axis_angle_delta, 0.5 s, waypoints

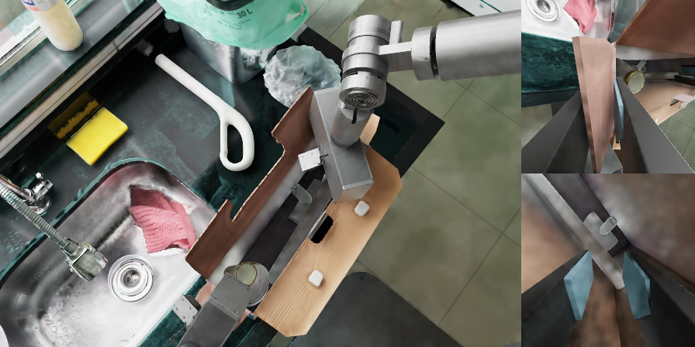R 448 -197 177, 2 -2 -100, 81 -59 3, 29. L 429 85 215, 16 -46 -87, 6 -88 47, 12. Camera 357 86 940, 21 -25 -94, -76 -65 0

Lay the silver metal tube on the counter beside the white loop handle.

right position: 0.1 -0.9 -0.1; rotation: -0.01 0.24 0.97 19.6; gripper: 2.9
left position: 0.0 0.1 -0.2; rotation: 0.68 0.24 -0.69 0.6; gripper: 0.9
